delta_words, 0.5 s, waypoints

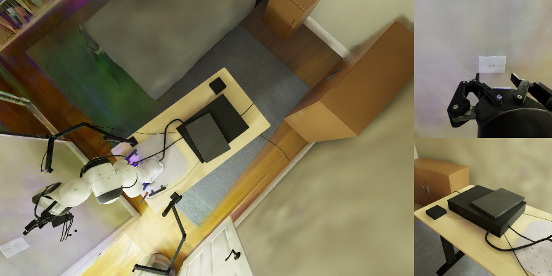R -1014 1104 -430, -70 0 -71, 0 -100 0, 84. Camera 1452, 0 99 10, 100 0 0

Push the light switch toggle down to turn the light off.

done
